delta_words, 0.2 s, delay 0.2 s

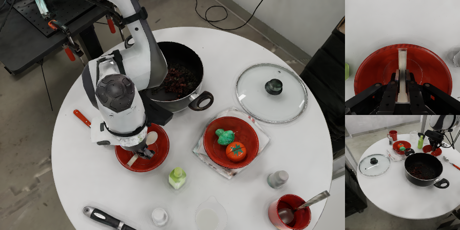R -108 727 251, 0 100 1, -80 -1 59, 12. Camera 774, -1 89 46, 100 1 0

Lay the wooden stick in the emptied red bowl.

R right 0 tipaway 0 open 22
